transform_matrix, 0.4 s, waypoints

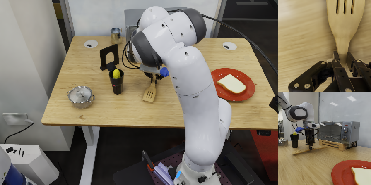R 530 -89 26, 0 -1 -100, 67 75 0, 20. Camera -303 399 969, 61 -29 -73, -42 -91 0
matrix: -0.745 0.667 0.005 0.530 0.666 0.745 -0.010 -0.089 -0.010 -0.004 -1.000 0.026; gripper: 0.020

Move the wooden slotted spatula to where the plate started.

matrix: -0.761 0.649 -0.001 0.535 0.649 0.761 -0.005 -0.088 -0.002 -0.004 -1.000 0.017; gripper: 0.000
